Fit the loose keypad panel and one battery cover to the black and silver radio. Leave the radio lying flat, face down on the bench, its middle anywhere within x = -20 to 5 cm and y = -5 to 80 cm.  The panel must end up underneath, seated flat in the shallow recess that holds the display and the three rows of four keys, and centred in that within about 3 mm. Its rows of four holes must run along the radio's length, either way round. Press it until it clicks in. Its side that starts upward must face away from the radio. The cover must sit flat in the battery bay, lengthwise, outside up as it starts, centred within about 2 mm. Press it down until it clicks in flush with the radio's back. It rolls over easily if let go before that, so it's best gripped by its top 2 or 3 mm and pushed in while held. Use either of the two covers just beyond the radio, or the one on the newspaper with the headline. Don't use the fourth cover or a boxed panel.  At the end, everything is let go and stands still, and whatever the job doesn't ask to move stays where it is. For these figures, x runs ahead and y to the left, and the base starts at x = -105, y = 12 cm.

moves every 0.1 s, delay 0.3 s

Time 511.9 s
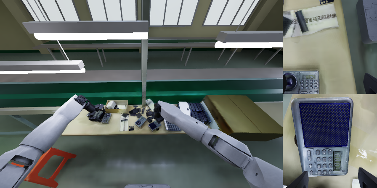C544 R535693362502600498448503586059e601625281 L421664353553584495489500401089e387609248 E500544

R437506484500510500500e463506508
R435504486500511501500
R433501490501511501500
R432501490502510501500
R438506488501509501500
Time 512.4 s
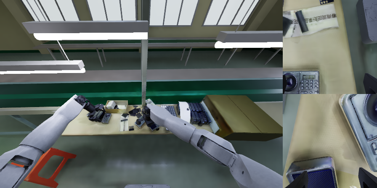C544 R509696354501600497464503593059e587627282 L421664353553584495489500401089e387609248 E500544

R444509488500508501500
R459514489500506500500
R468518491500505500500
R482519493499503500500
R490519495499502500500
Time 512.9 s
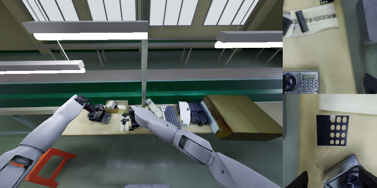C544 R481697351499600500479500598059e566629282 L421664353553584495489500401089e387609248 E500544

R496515497
R500512499
R500507498
R500504498
R499502499
